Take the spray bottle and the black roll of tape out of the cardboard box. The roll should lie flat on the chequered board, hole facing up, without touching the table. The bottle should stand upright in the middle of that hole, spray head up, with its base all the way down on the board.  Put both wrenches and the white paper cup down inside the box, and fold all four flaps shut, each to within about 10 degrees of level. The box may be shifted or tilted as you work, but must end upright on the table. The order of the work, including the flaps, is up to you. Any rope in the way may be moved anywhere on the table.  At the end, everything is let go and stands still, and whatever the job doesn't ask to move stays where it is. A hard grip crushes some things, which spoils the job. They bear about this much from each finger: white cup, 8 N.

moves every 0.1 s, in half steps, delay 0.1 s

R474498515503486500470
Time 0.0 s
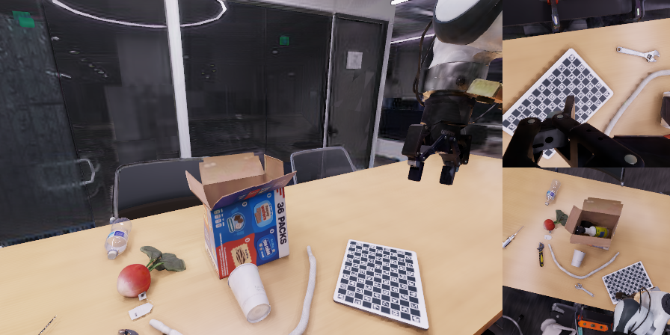C517 R589546364485597480407479470089e623454262

R447498527506472501470
R441496531506470501473
R428496544507464502484
R419494552507460502494
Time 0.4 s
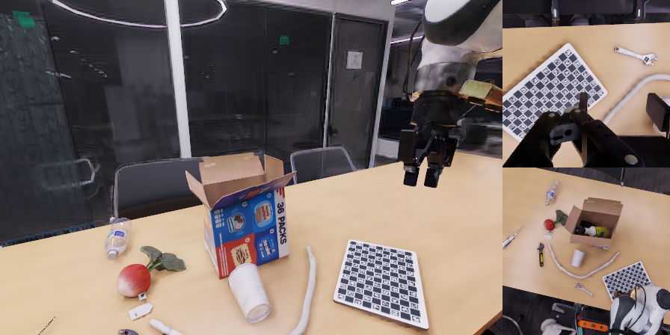C517 R582546365488597481411480458058e622453265

R431494548505466504500
R425492553505464504500
R417492556506460505500
R428492551506466505500
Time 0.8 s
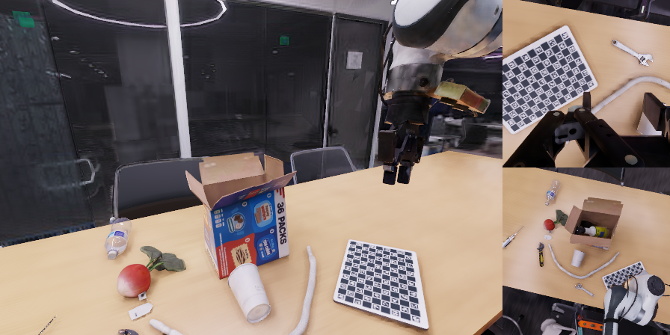C517 R573545371491598482421482441058e619452272

R419492552506462505500
R416492555508460504500
R426492548506466505500
R421492551506462505500
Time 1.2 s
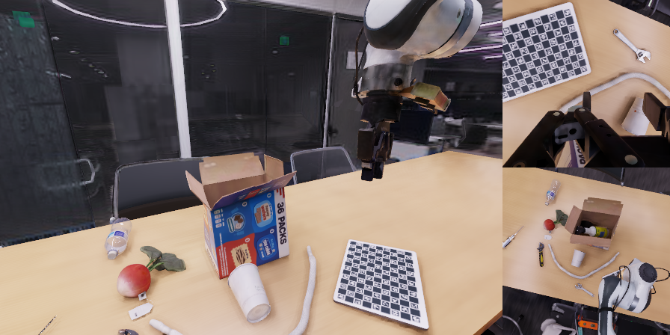C517 R563545376494598484433484427058e615451279

R415492553506460505500
R427492549506466505500
R418492551506464505500
R413492554506460505500
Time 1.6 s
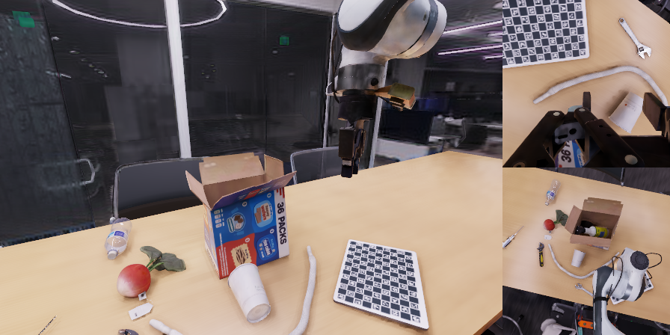C517 R554545381496599485448485416058e610451286

R424492549506464505500
R417492552506462505500
R412494556506460505500
R424494549506466505500
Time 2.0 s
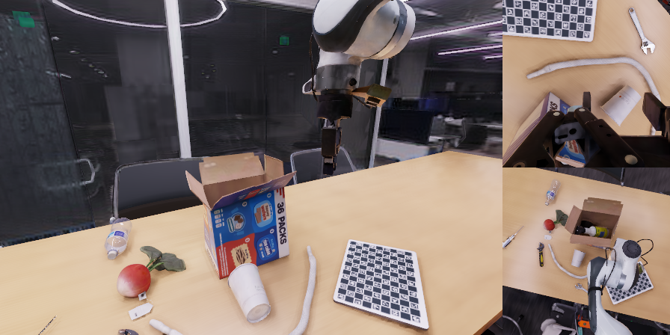C517 R543544386497599488465488407058e605452292

R419494552506462505500
R413494554508458504500
R425492550506464505500
R418492554508462504500
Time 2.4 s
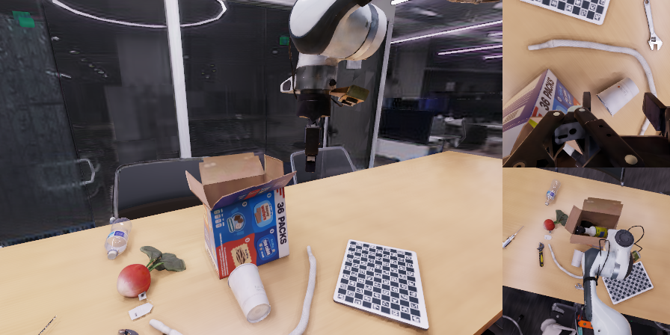C517 R533544391498599490483490402058e599454298

R415492556508460504500
R427492549507466502500
R421492551507462502500
R416492555508458501500
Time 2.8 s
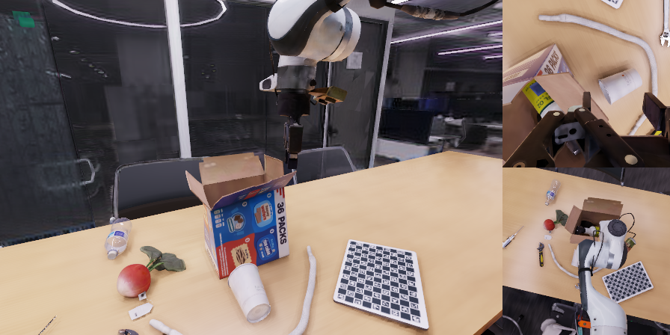C517 R523543397498600493500493400058e593456304

R430492550507464500500
R425492550507462500500
R423492554509458498500
R436490548508464497500
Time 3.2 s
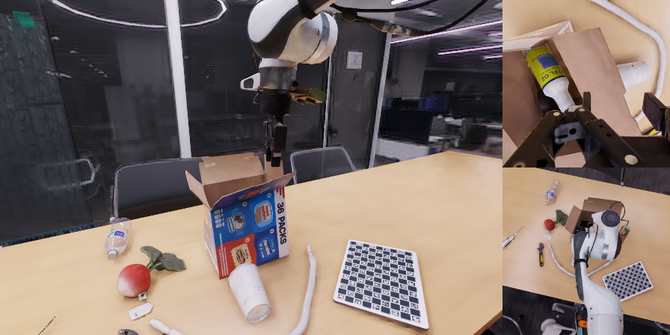C517 R512543402496600496519497402058e587460310

R430490550508460497500
R424490552508458497500
R437490547506464498500
R433490550508462497500
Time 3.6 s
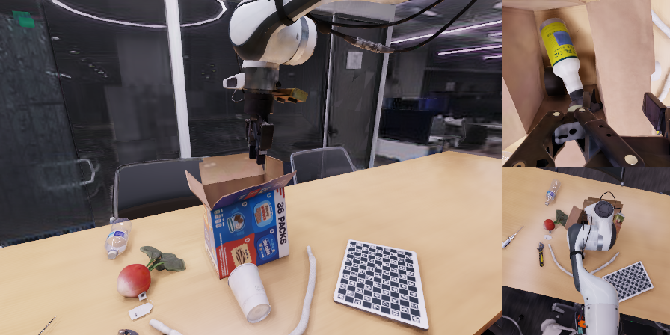C517 R502543407496600499537500407058e581465315

R436492548508462497500
R436490548508464497500
R452492536505474496500
R458492534505478496500
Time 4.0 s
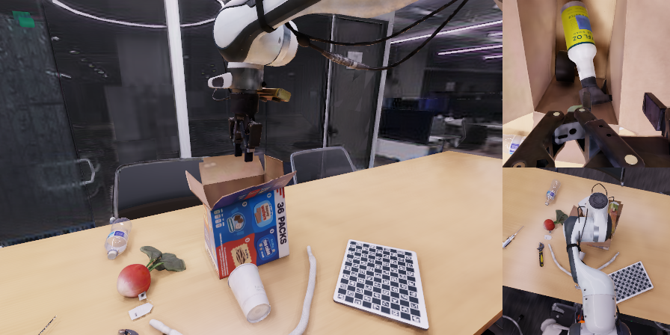C517 R494542412496600501551503414058e576470320

R464492532505480496500
R467490529506480498500
R469490525506482498500
R474492522503484498500
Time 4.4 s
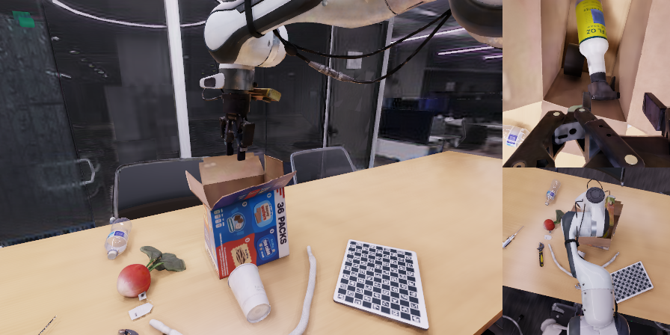C517 R489542415495600502558505419058e572475324

R477492519503486498500
R477492519503486498500
R478492521505488496500
R482492519505488496500
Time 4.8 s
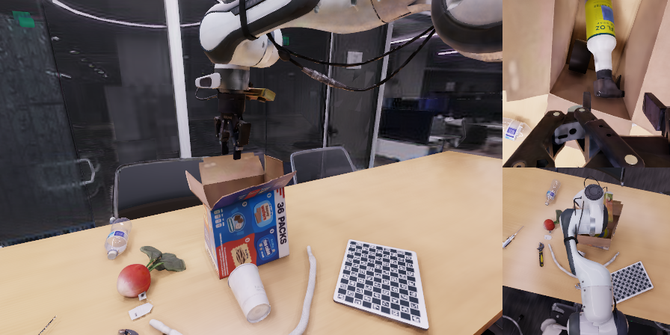C517 R486542417495600503563505422058e570478326

R486494515503492498500
R491494512503494498500
R496494508
R498492507
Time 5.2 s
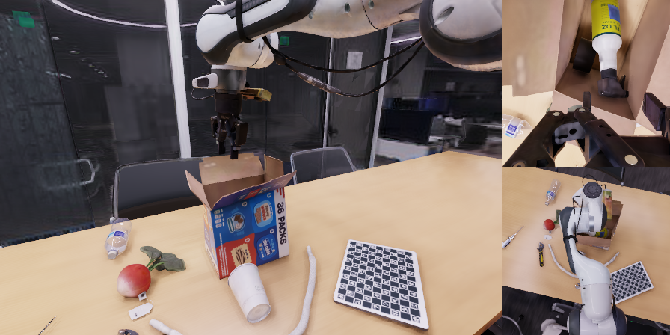C517 R484542418495600503565506424058e569480327

R499492506
R499492506
R498494504
R498498504
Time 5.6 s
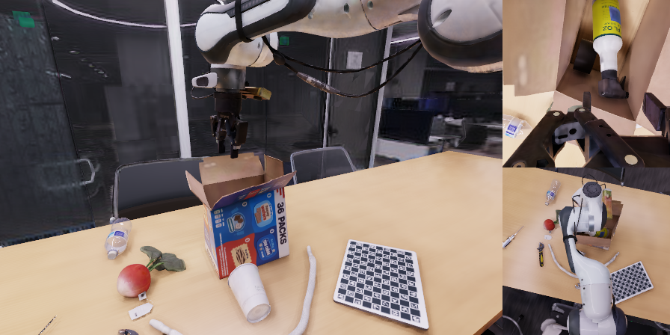C517 R484541418496600504565506425058e569480327

hold
hold
hold
hold
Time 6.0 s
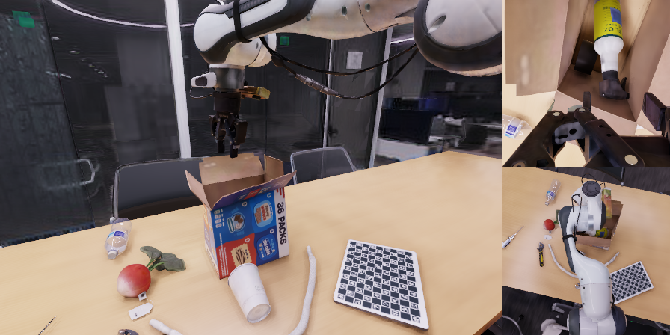C517 R484541419496600505566506425058e568481328

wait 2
R500528497495498496500
R499558496492494493500
R498584497491492492500
R492600499490490490500
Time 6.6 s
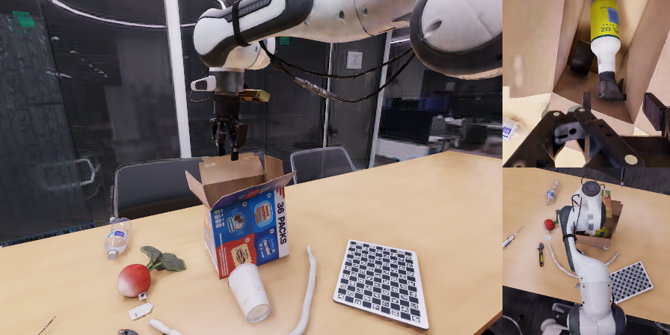C517 R485547418499600502567502426058e567484329

R492604499490490490500
R490600500490490490500
R491596502493490490500
R491594502494492492500
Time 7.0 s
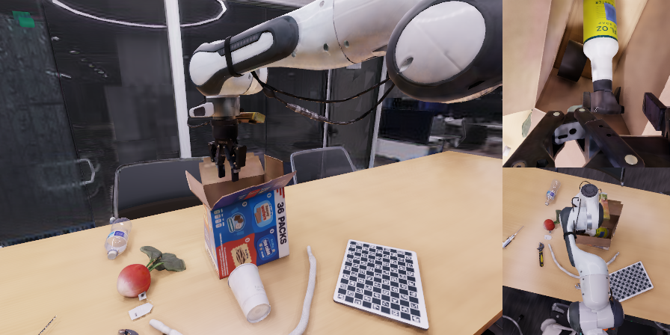C517 R484563417505600496571494430058e563491332

R493592500495492494500
R494592499495494496500
R497594500
R497594502
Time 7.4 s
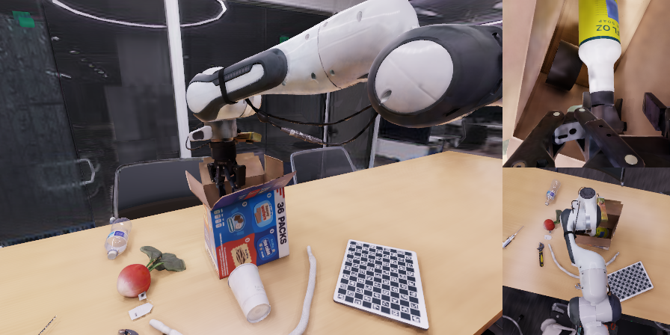C517 R484579416509599492573488433058e561498335

R497588502
R502580499
R503566498
R505552496
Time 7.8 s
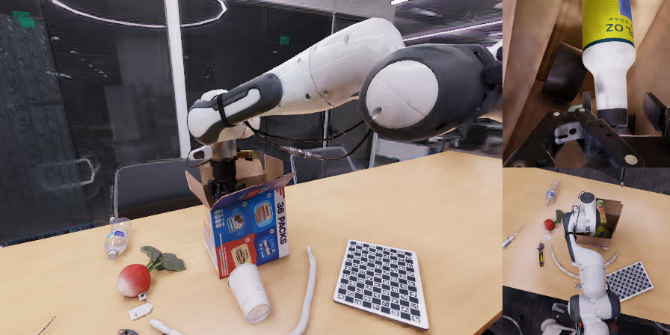C517 R484589416509599492573488433058e560501336

R503534498
R504528499
R504524499
R504526499
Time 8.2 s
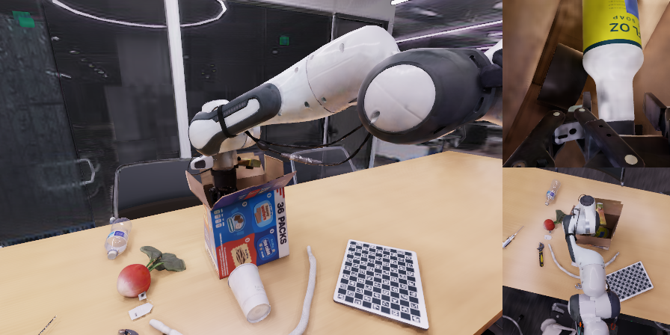C517 R484594415509599492573488433058e560501336

R504526499
R504528499
R504526499
R504526499
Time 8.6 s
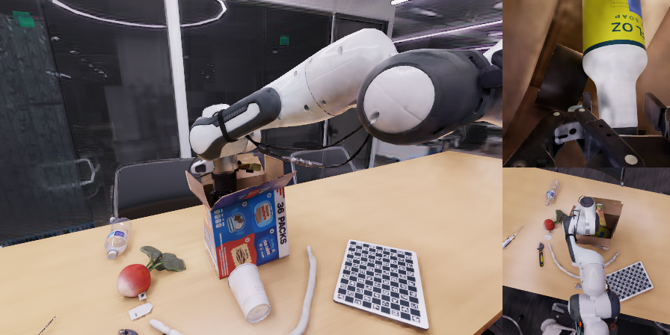C517 R485597415509599492573488433058e559502336

R504520502
R504514502
R504510502
R504506502
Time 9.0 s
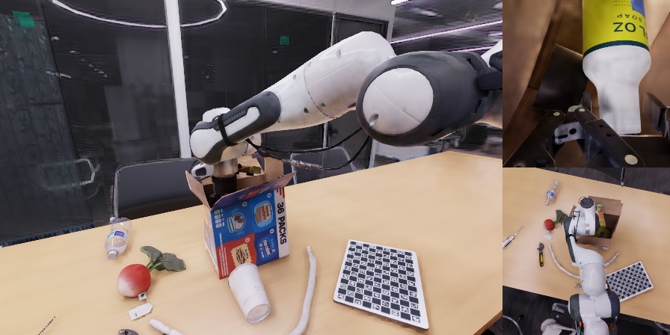C517 R485599415509599492573488433058e559502336

R504506502502500503460
R504506502502500503460
R504504499501500502460
R505500496501500502460
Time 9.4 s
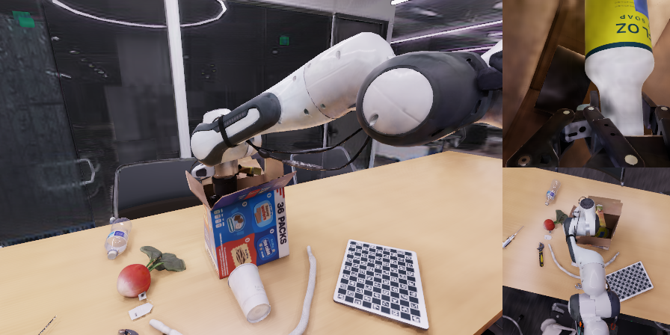C517 R485600415509599493573489433038e560502336

R503498498501500502463
R503498498500500500463
R502498499500500500463
hold
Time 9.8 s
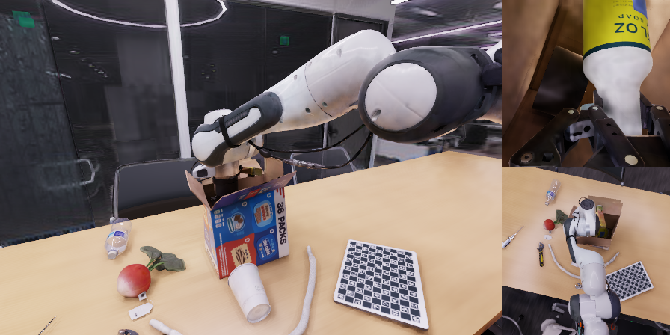C517 R485600415508599494574490433038e560501336

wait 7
R501458502
R502418506
R503380508
R501356512
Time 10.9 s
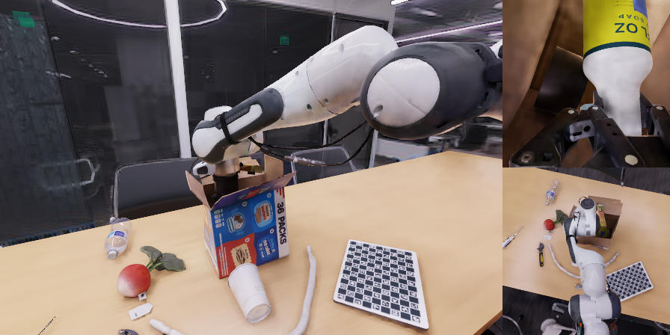C517 R486591416509599494573490433038e561497335

R500344510501500504490
R497346510502500506490
R499344506506498511490
R498342501506498515490
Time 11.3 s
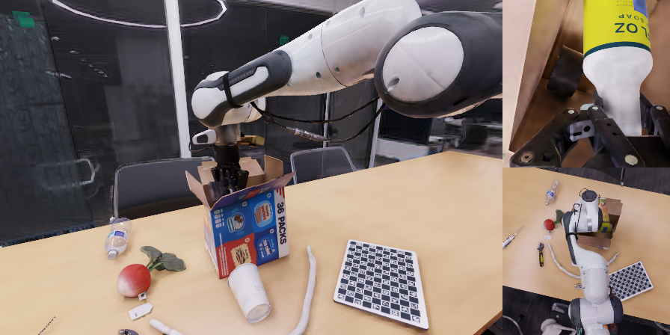C517 R486571418506600496574493433038e564491333

R500338497509498518490
R504336492508498521490
R505336486508496521490
R505336484507496522490
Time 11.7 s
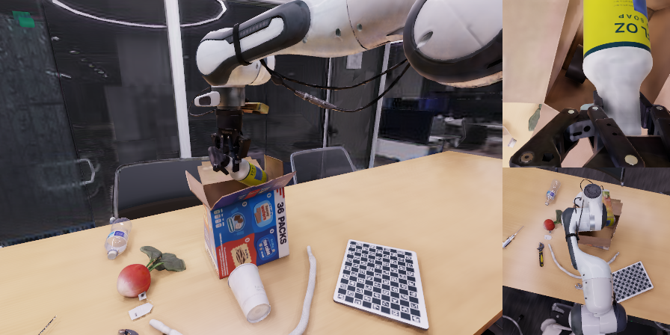C517 R487546420498600504575505434038e569482329

R503338480505496524490
R503342480505496524490
R517358475499496523490
R529370471493494520490
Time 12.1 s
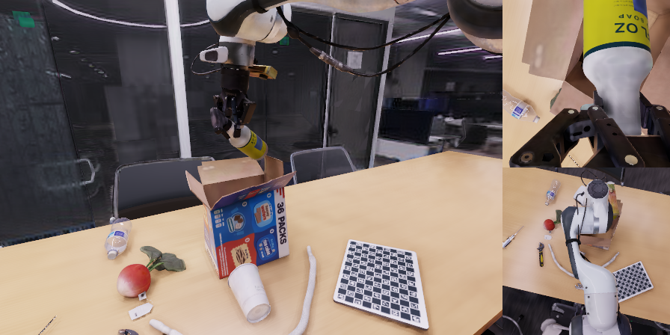C517 R488522420488599511575516436038e575473324

R551406465482490516490
R566434461475488513490
R566458461471486511490
R567474460468486511490
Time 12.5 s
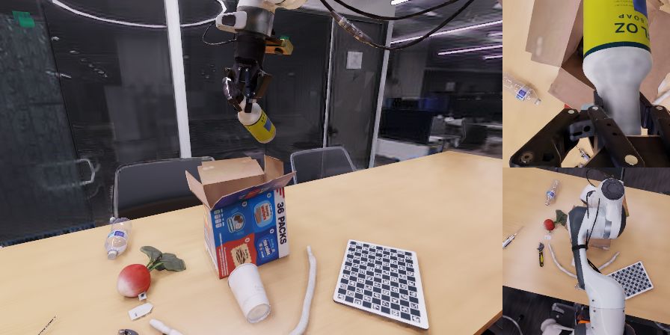C517 R498509415483599503577515438038e581469322

R569482456467484509490
R573484454466484508490
R553484461472488509490
R555484459472488509490
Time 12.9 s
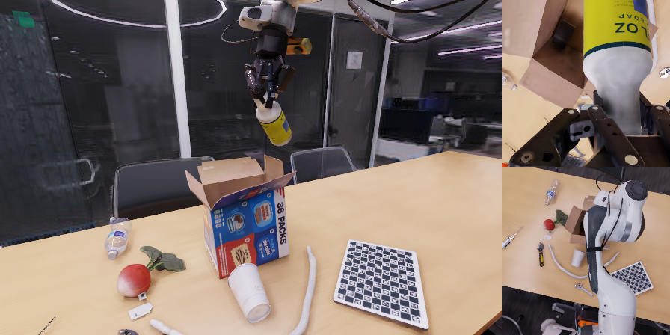C517 R513508410483597486581505441038e586467323

R557486455470486510490
R567486453468484511490
R548486464476488511490
R550492463474488512490
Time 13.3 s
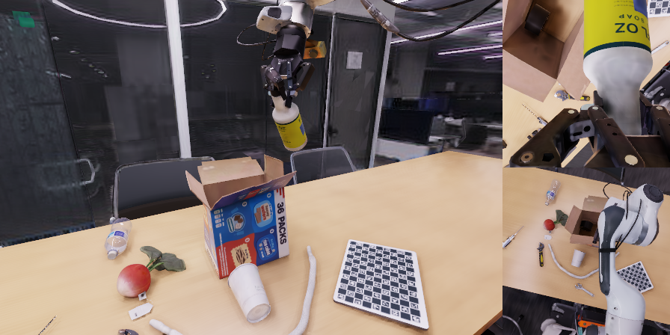C517 R522508406483595473584499445038e590467324

R552500459471486511490
R555506454470486510490
R559520456470486513490
R559530456470486513490
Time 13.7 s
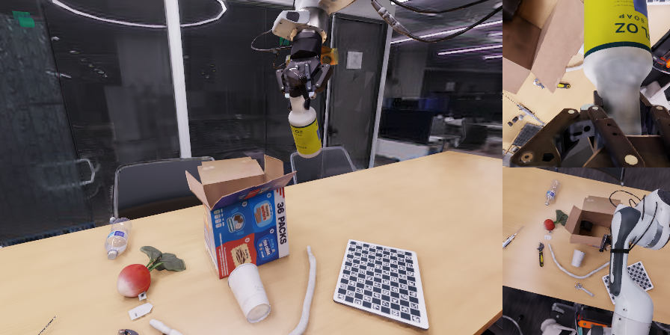C517 R532510401485591461587493451038e593466325

R552532456471486514490
R548542457471488514490
R542548456474488515490
R539554459474488515490
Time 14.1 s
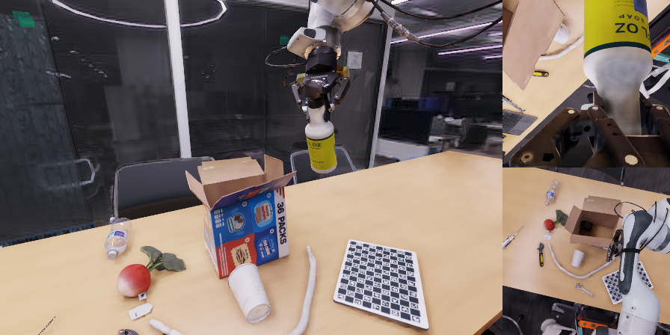C517 R542518396486584448590489458038e596466325

R535560459476490515490
R531564462478492517490
R528566464478492517490
R517548472484496515490
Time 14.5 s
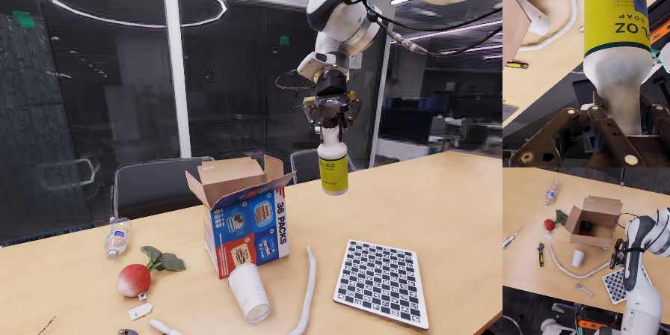C517 R549530390488577437593487466038e598466326

R513552478485496516490
R513558480485496516490
R515568484485496516490
R510558490488498514490
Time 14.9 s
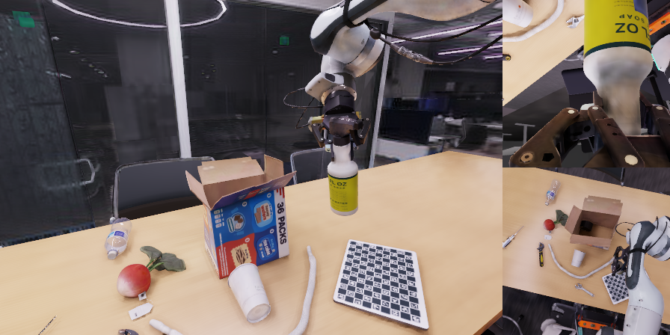C517 R555540384488570429595487471038e599466327

R512564493488496514490
R515568494486496515490
R520576493485494514490
R516566498487496512490
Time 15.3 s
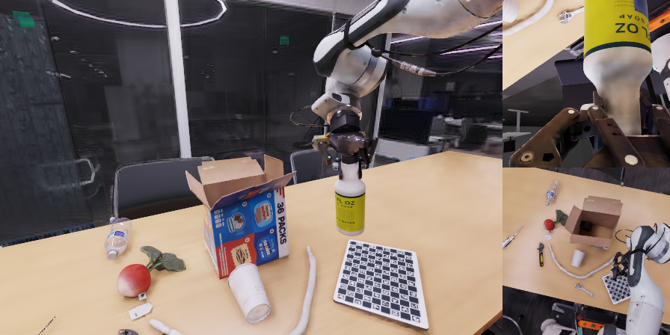C517 R559550381488563423596489475038e600468329

R519570498488494511490
R522574499488494511490
R526582495488492511490
R520566500490494510490e516532538
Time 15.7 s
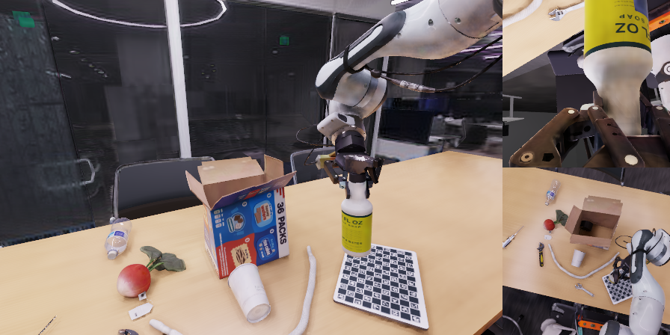C517 R562559378488558419597490479038e601471333

R516572505492496509490e518536541
R510576507493498508490
R507576510496498508490
R501574512499498506490
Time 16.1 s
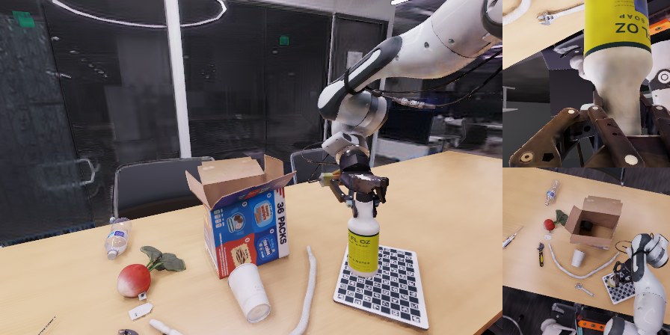C517 R566570376489553416598491481038e602475337

R498568514
R494556515e520532530
R493546518e523528528
R493536518
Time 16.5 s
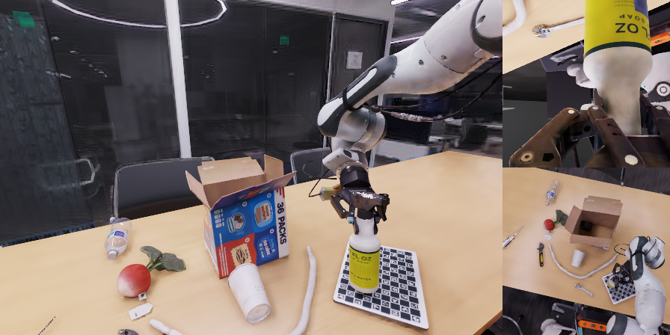C517 R567579375491553416598492484038e603478340

R494530519501506504490
R492526519
R492526519
R490526517e523524521
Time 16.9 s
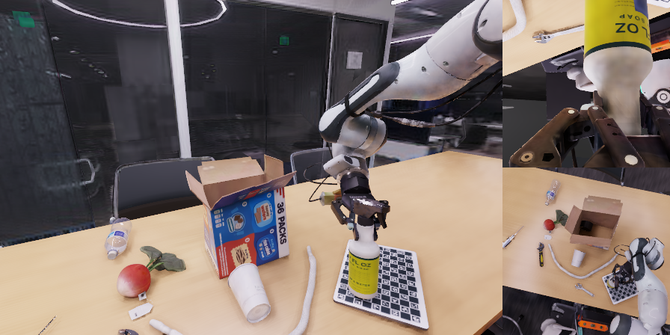C517 R567582375489553416598493483038e606479342

R490526517e526524521
R490522517
R492516519
R492510519
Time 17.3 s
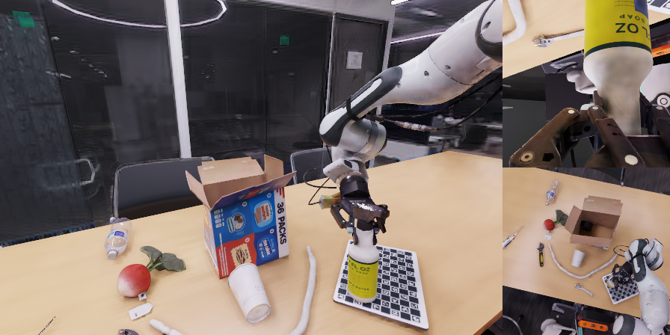C517 R568585375489553416598493483038e608481343

R490506517
R489506518
R490504517
R492502516
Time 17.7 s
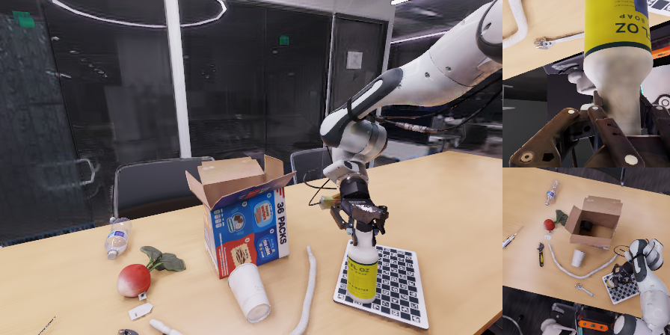C517 R567586376489553416598493482038e609481344

R494502512
R496502508
R498500504
hold
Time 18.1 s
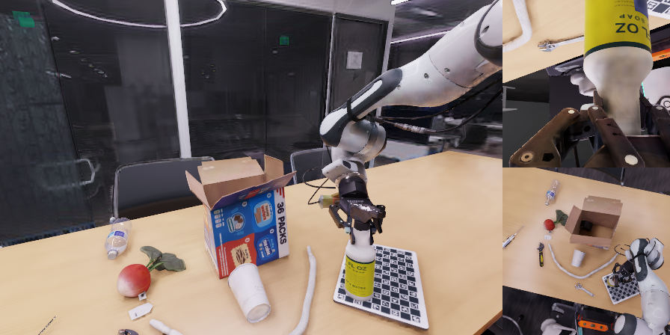C517 R567586377488554417598493482038e609482344

hold
hold
hold
hold
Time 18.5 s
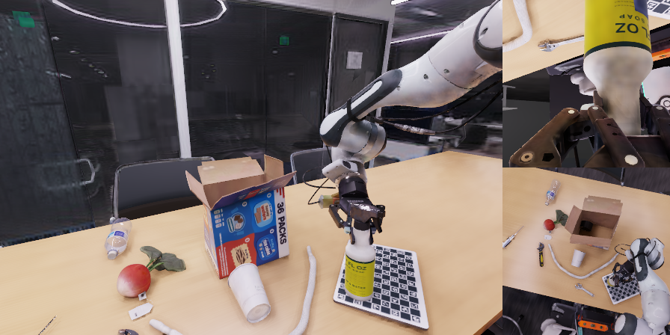C517 R567586378488553416598493482038e609482345

hold
R498500497500500500529
R498500497500500500529
R498500497500500500529
R499500498500500500520
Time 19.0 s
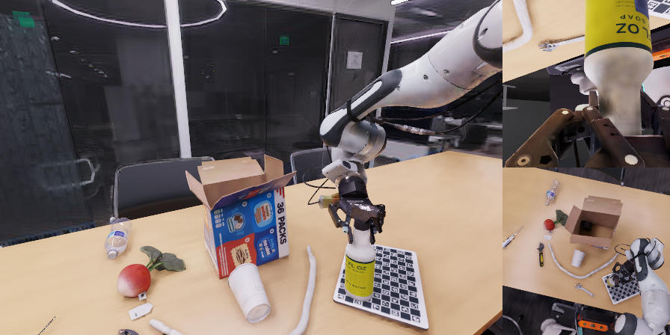C517 R566586377488553416598493481056e609483345

R499498498500500500510
hold
hold
hold
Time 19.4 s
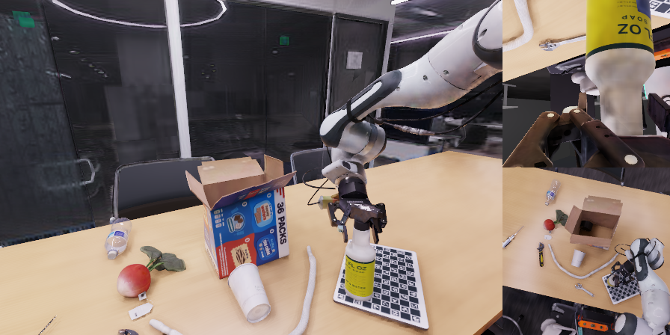C517 R566586377488553416598493481066e609483345

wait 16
R506488525
R509476553
R512472566
R514458582503502498500
R514448589505504496500e517544532
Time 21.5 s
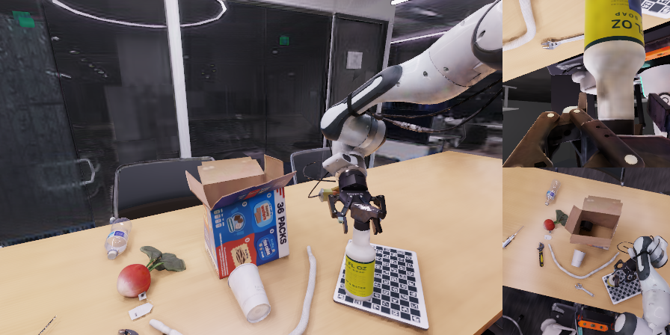C517 R568580384487555417598494480066e609483345

R512424586513512490500e520514510
R511402579519518486500
R516382568525522484500
R519364558531526482500
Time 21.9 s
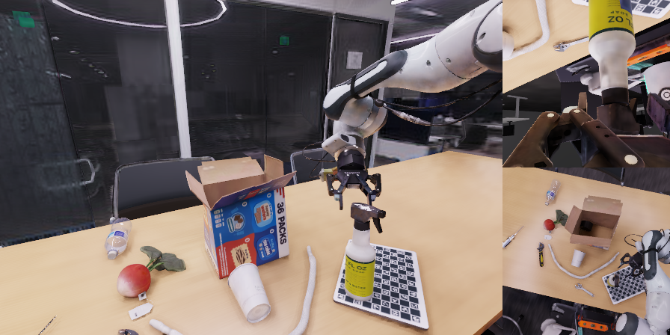C517 R568568395484562424596491472066e610481343

R506362548533528481500
R491366542534530482500
R462394536532530483500
R439422535532530483500
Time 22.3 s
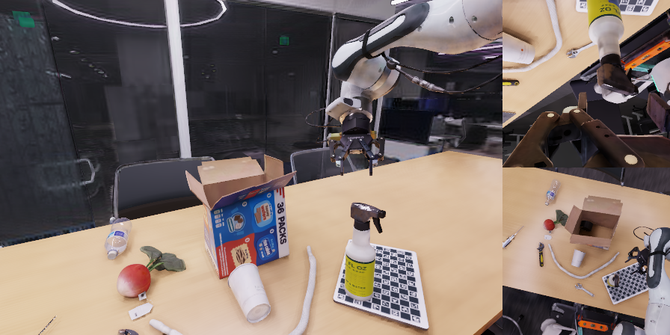C517 R567547402481576438590488458066e609473335

R419460528529528486500
R407488522525524487500
R406506518520522487500
R406514515519520488500
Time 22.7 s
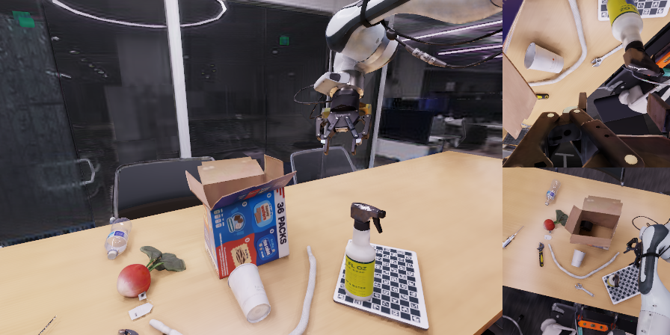C517 R554539406480585451584489447066e606467329

R409514515520520490500
R410512517520520490500
R440510513516516491500
R440508513516516491500
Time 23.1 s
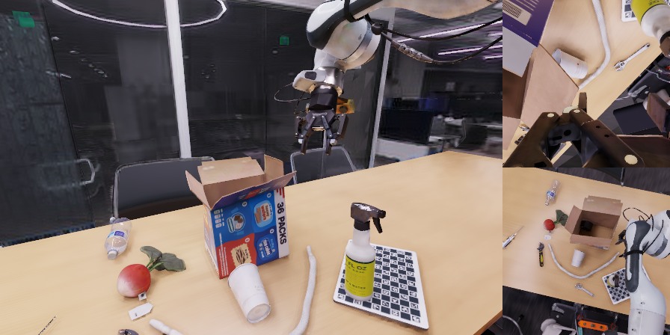C517 R539539407480590460579491439066e602466327

R436510518519516488500
R426510520520518487500
R445512516518512487500
R442512519518512487500
